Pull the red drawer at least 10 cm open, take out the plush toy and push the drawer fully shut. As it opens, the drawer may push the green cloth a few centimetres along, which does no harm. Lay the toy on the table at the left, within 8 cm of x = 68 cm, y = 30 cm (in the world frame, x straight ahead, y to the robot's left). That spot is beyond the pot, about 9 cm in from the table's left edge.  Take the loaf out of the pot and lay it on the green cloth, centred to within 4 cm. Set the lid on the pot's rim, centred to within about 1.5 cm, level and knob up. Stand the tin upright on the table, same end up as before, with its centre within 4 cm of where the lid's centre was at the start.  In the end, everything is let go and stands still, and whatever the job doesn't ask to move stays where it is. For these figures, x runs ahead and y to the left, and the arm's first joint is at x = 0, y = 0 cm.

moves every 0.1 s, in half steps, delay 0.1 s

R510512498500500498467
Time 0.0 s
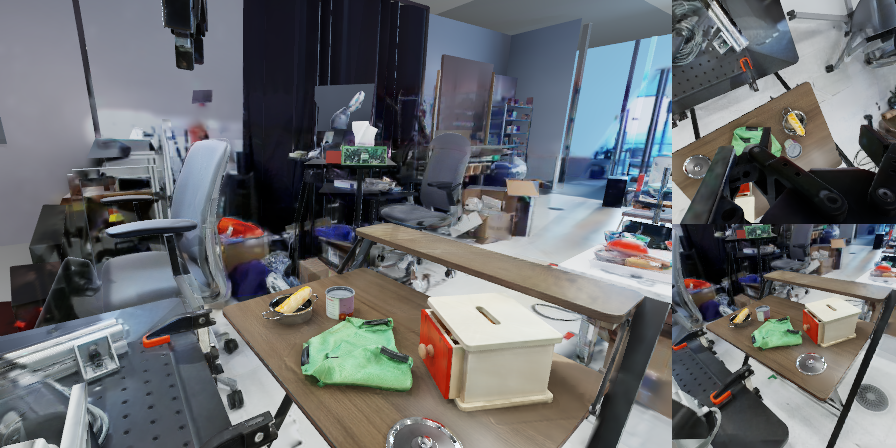C514 R448479381484596523480474595083e367407288

R520524497498502496467
R540546493498502492470
R558564490496502490479
R568574486494502488488
R574578484494502486500
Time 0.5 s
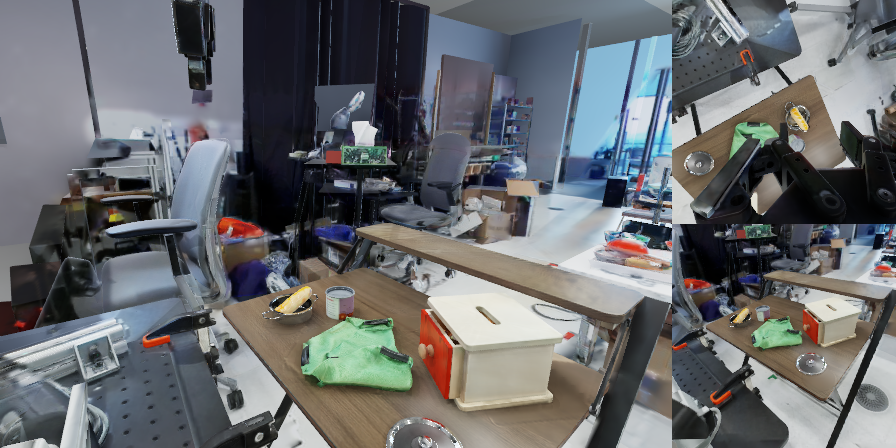C514 R451484381487596523481475595053e368407289

R576578484494502486500
R576578484494502486500
R560560486494500488500
R560560486494500488500
R562562488494500486500
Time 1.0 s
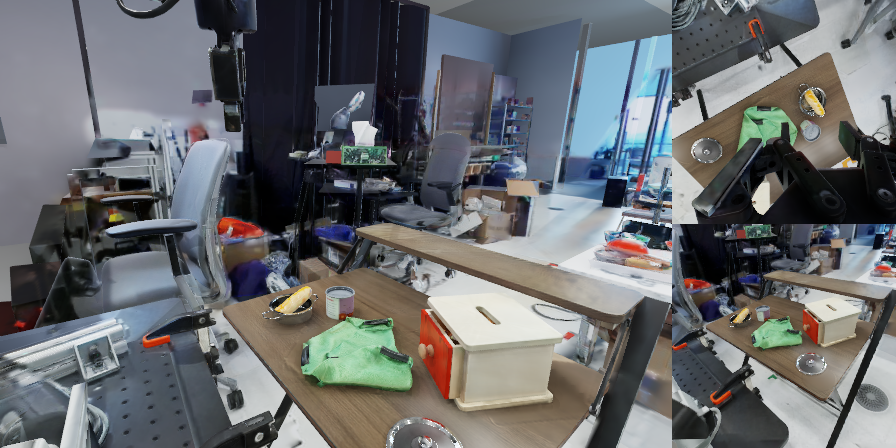C514 R464499379495598521483479596050e375405295

R568568486494500486500
R556558487494500488500
R558562486494500488500
R564564488494500488500
R570570486494500486500
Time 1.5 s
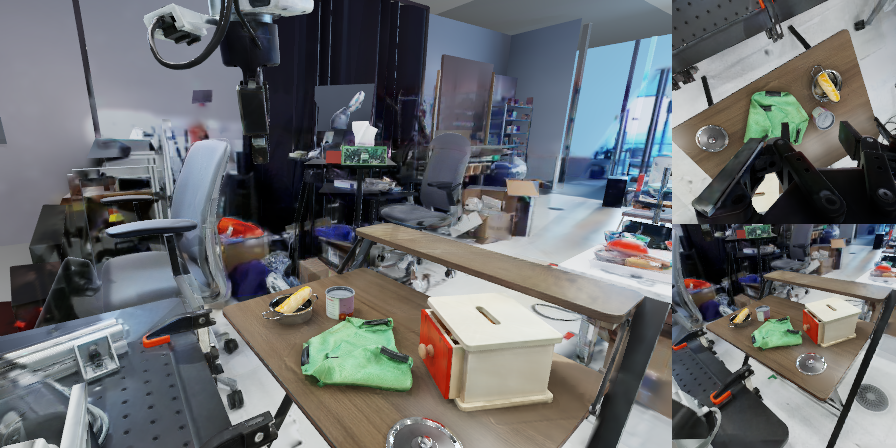C514 R474510378502598518484482597050e382403300

R558560488494500488500
R560562488494500488500
R562564490494500488500
R568570488494502486500
R556560491496502490500
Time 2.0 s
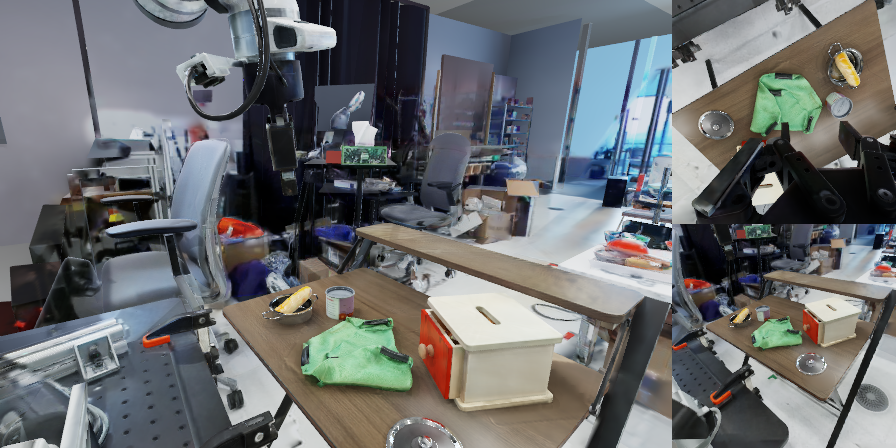C514 R483520376508598516483486598050e391403305

R558562490496504490500
R562564492496506490500
R570568492496506488500
R560558496496506490500
R564560498496504490500
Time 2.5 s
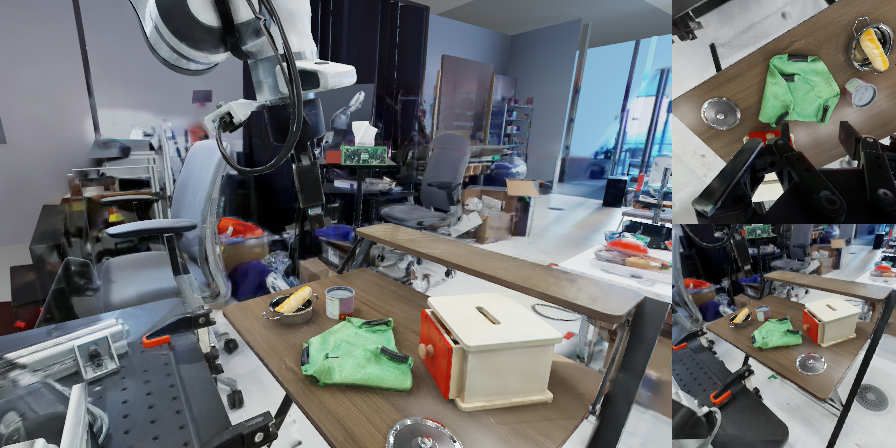C514 R492532373515598513484489598050e402405310

R570562500496506490500
R578568498496506488500
R568558498498506490500
R568562498498506490500
R572566498498506490500
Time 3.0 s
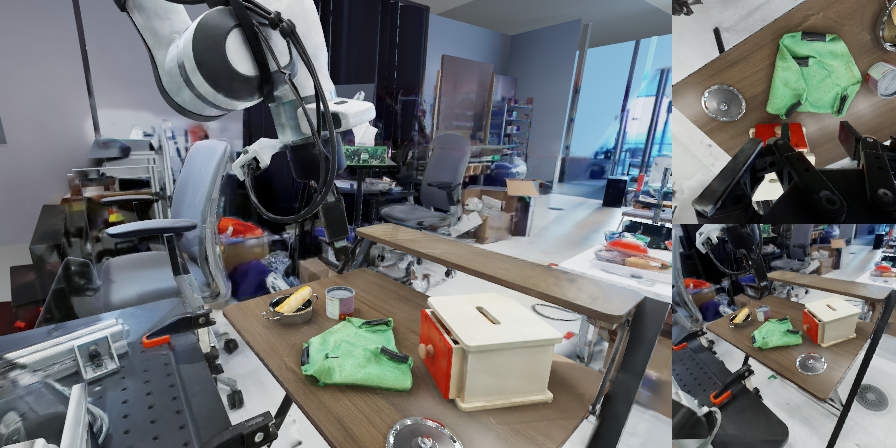C514 R503545372522597510485493599050e416409315

R576570498496506488500
R566560502498504490500
R566562504498504488500
R570564506498504488500
R570564504496504488500
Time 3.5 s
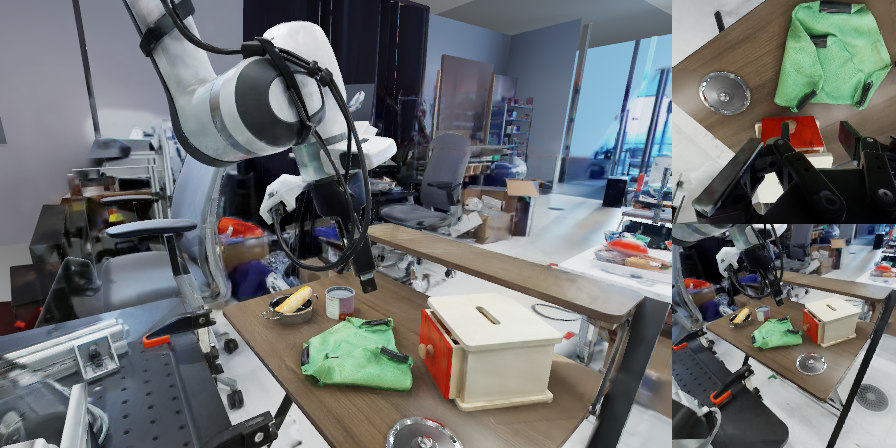C514 R513556369528596508488496599050e427416321

R564558504496504490500
R558550504496504490500
R552542507498502490500
R548534505498502490500
R542528505498502492500
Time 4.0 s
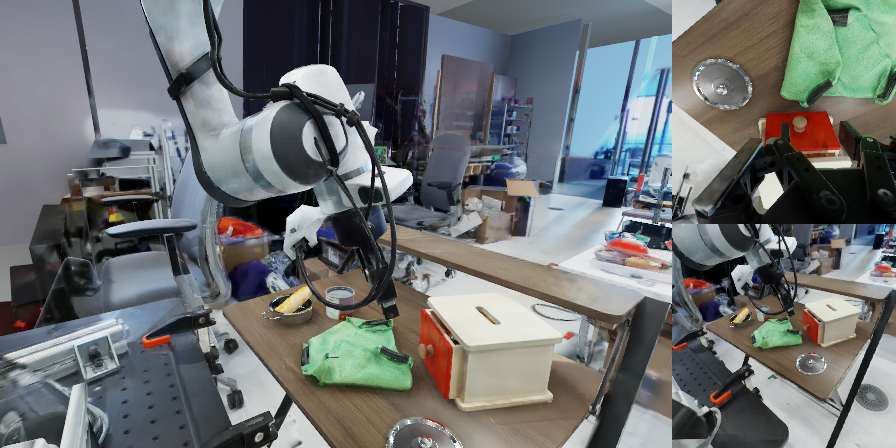C514 R520565369532595505489498599050e434423328

R536522505498502492500
R532518505500502494500
R526512505
R526510503
R526510503500502494500
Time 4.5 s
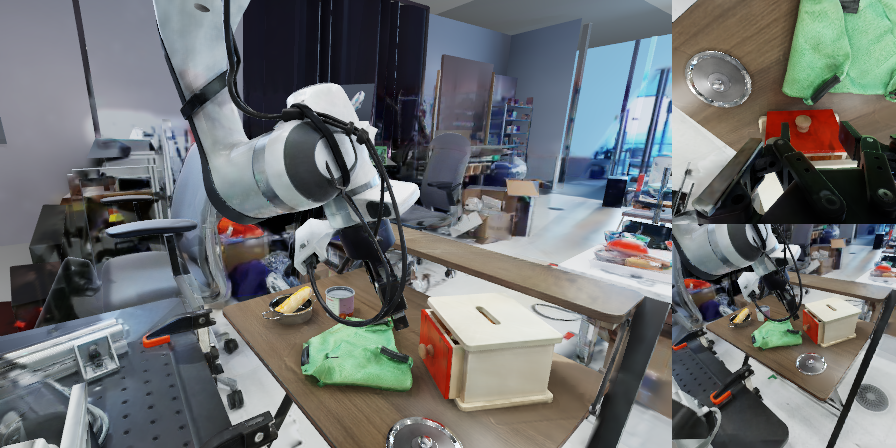C514 R524570369535594504490499599050e437427333

R528512501500502494500
R526512501500500494500
R520510503
R518504506
R514502506
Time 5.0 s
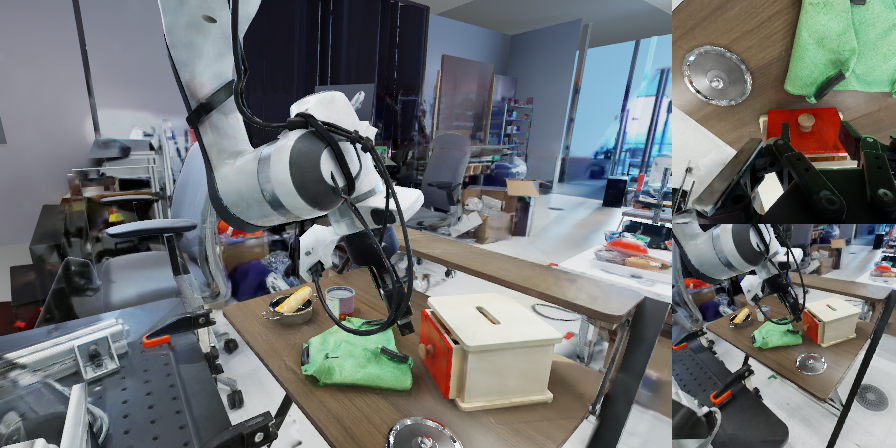C514 R526572368536593504490499600050e439429334

R514498506
R514498506
R512500504
R508500502
R504502500
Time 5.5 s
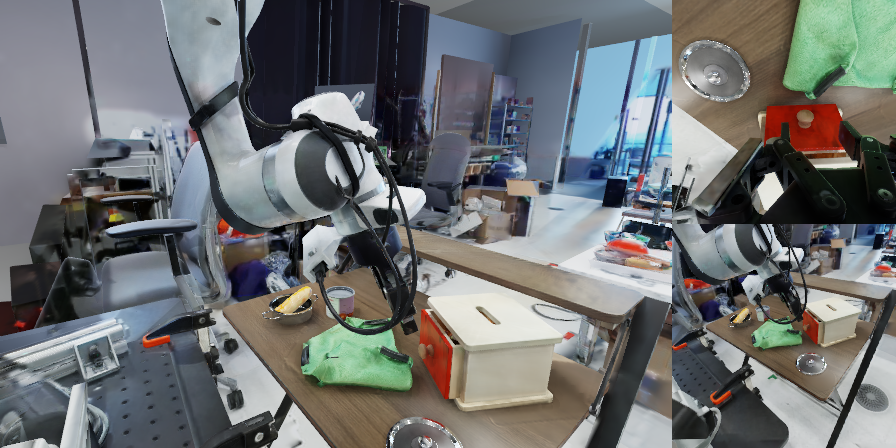C514 R528572369537593504490500600050e439430335

hold
hold
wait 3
R508504502500502500500
R516508504
R522524503
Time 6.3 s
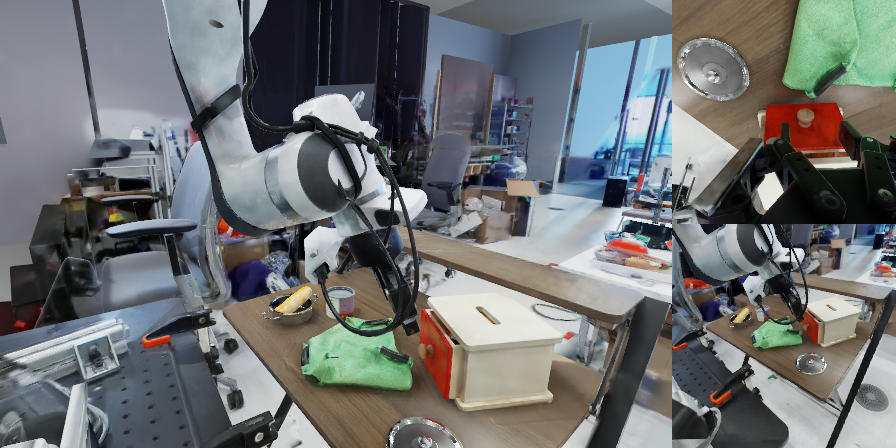C514 R528572369537593504490500600050e439430335

R524538501
R526556499
R530570499
R530570501
R530566503
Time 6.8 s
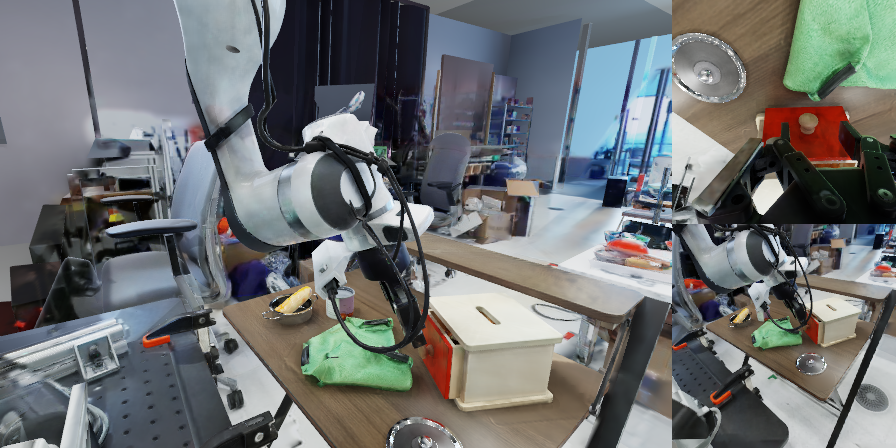C514 R532579369538593503490501599050e443436338

R526550503
R522538505
R516522506
R512510504
R508504504
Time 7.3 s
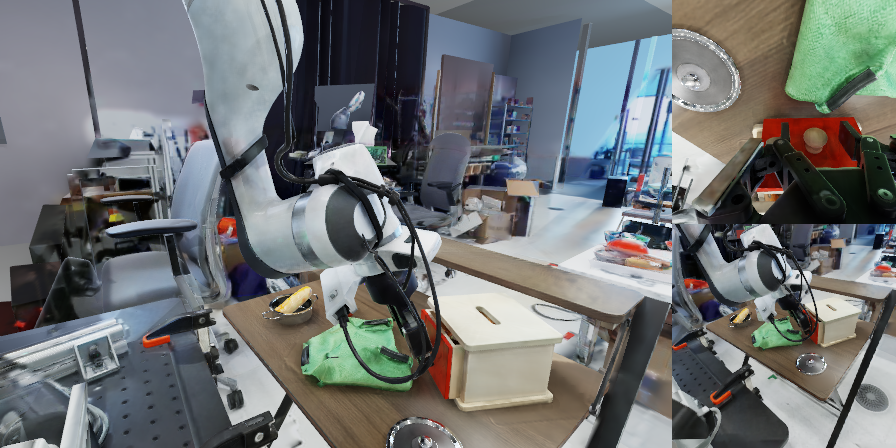C514 R535587369538593503489501599050e447444340

R506502502
hold
hold
hold
hold
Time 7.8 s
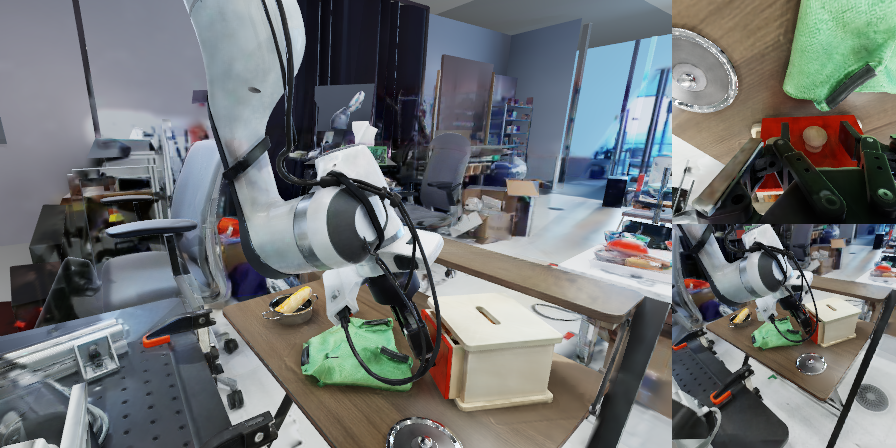C514 R536587370538593503491500600050e448444340

R500500500498498502460
R500500500498498500460
R498500500498498500460
R498500498498500500463
R498500500498500500472
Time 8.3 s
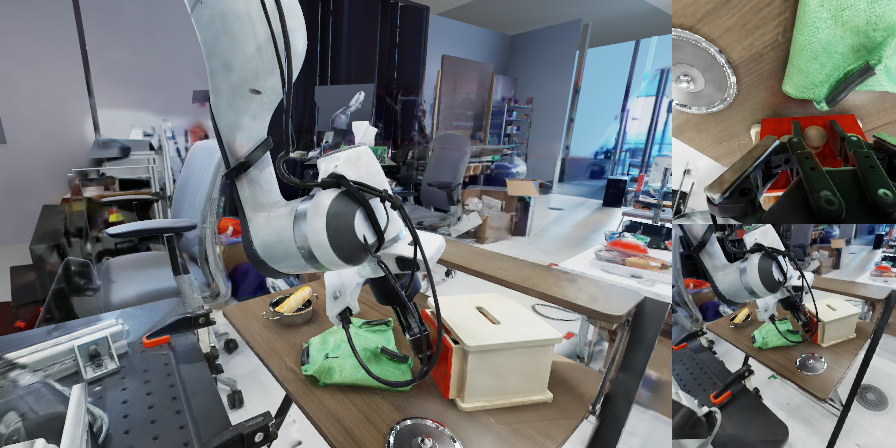C514 R536588370537593504491499600026e448444340

R498500500498500500477
R498500500498500500477
R498500500498500500477
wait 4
R490498498
R482498496
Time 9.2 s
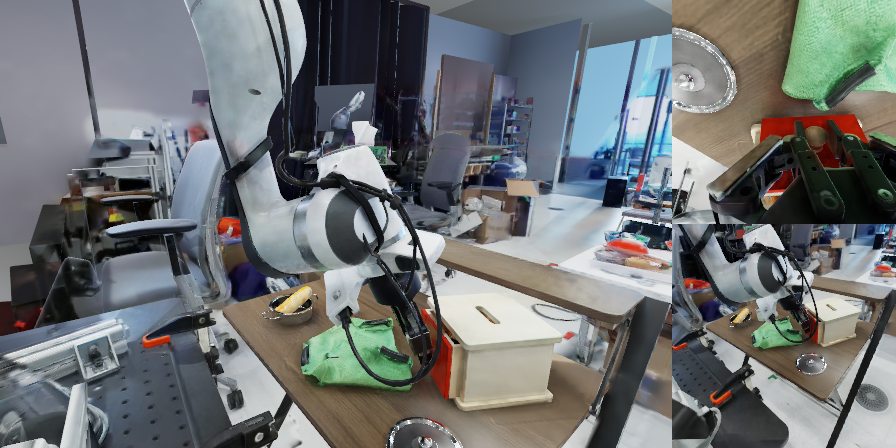C514 R536588370538593503491500600024e448444340

R460496495
R440494494
R418494492
R410494492
R412494492
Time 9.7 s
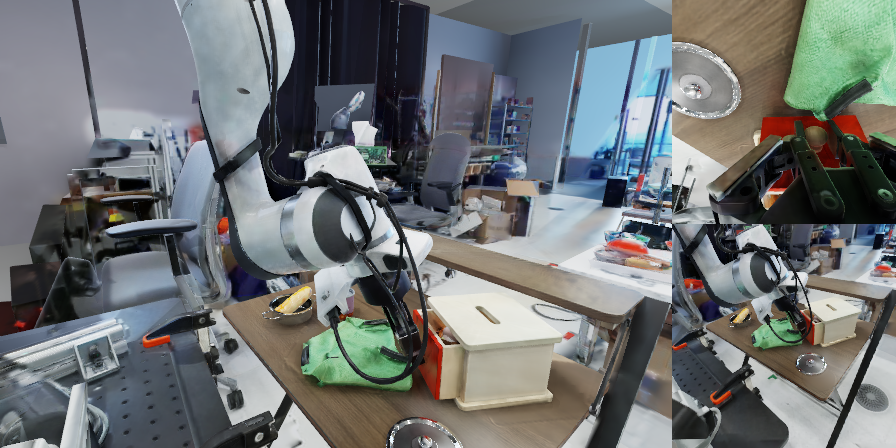C514 R532588369538592502490502600024e445444343

R430494496506502504490
R438494496506502504490
R444494497506502502490
R448494497506504502490
R450494497506504502490
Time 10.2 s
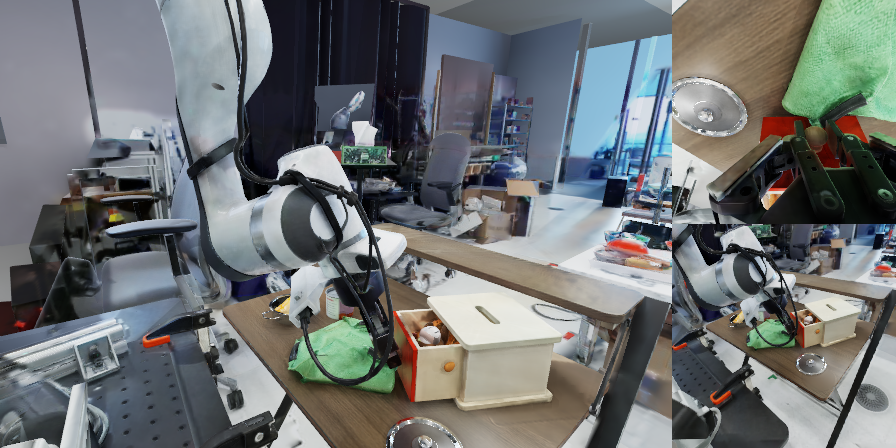C514 R523588368538593501490503599024e440441347

R454494499506504502490
R456496499506504502490
R458496499506504502490
R458498499506502502490
R462498499506502502490
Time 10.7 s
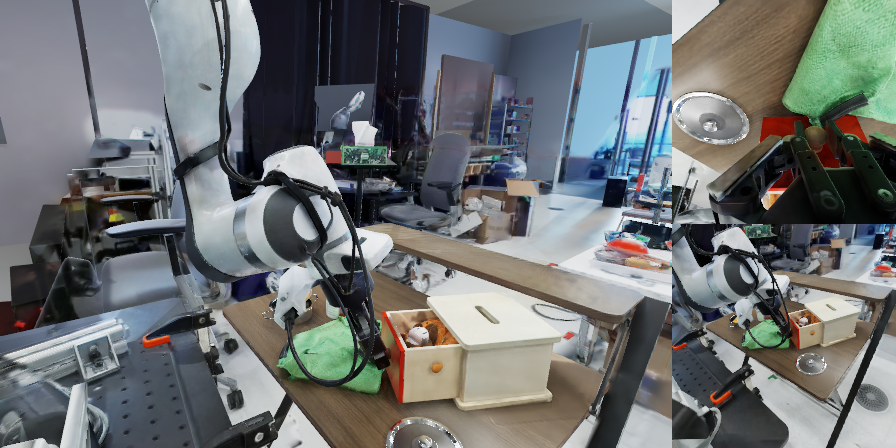C514 R518588368538592501490503599024e437441350

R468498501506502502490
R472496501506504504490
R476496501506504504490
R476496501506504504490
R476496501506504504490
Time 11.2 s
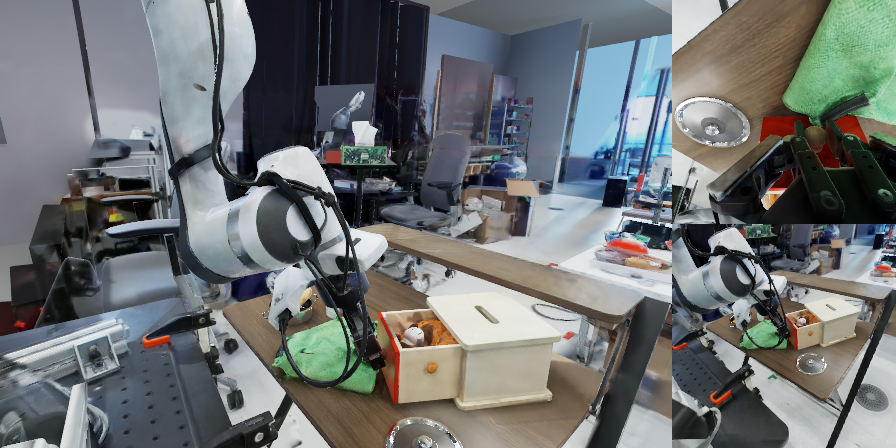C514 R516588368538592501490503599024e435440351

R478496501506504502490
R484496502506502502490
R492496502
R498496502
R504496502
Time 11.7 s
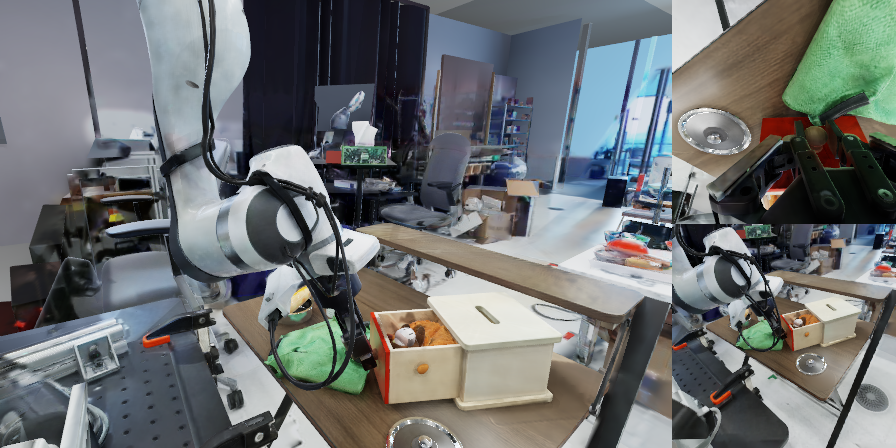C514 R513588367537593502491501600024e435439350

R506498502
R508498502
R508498502
R508498502
R506498502
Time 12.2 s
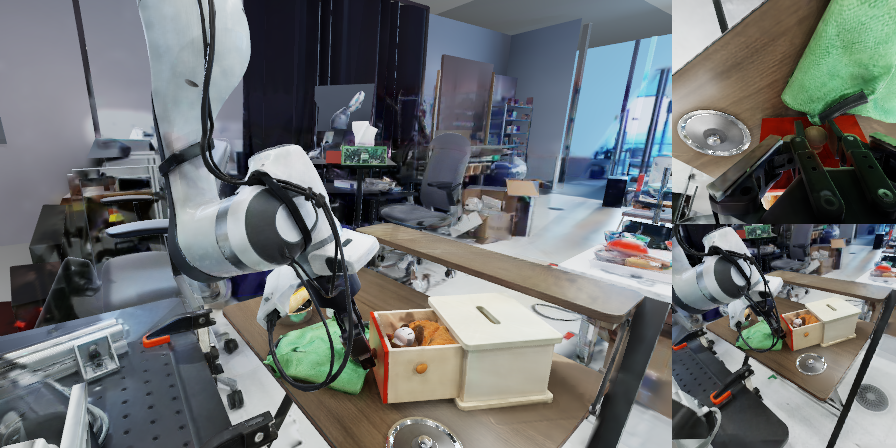C514 R513588368537593503491500600024e435439350

R506498502
R506498502
R506498502
R506498502
R506498502
R506498502
R506498502
R506500502
R504500502
hold
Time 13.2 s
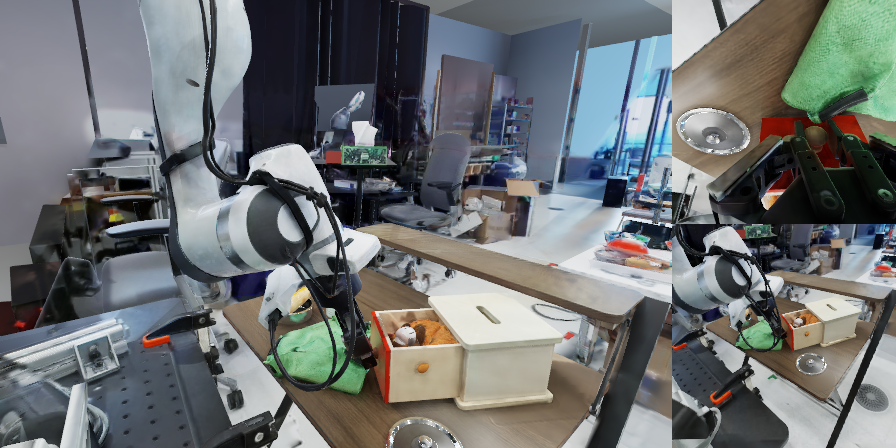C514 R513587368537593503491500600024e435439350

hold
hold
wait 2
R500502498500500500521
R500500498500500500521
R500498498500500500521
